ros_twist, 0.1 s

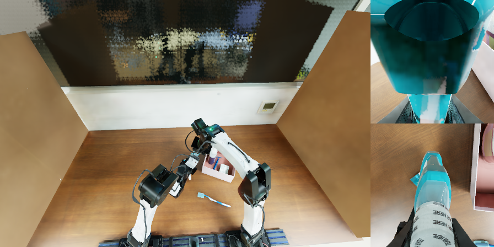R 393 -51 206, 29 12 -95, -39 -89 -23, 31. L 414 -26 94, 88 -44 -17, -47 -84 -26, 29. Camera -64 55 897, 70 -4 -71, -5 -100 1

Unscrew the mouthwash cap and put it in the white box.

right_twist: {linear: {x: 0.000, y: 0.000, z: 0.000}, angular: {x: -0.51, y: -0.20, z: 1.66}}
right_gripper: {position: 0.015}
left_twist: {linear: {x: 0.000, y: 0.000, z: 0.000}, angular: {x: 0.00, y: 0.00, z: 0.00}}
left_gripper: {position: 0.018}
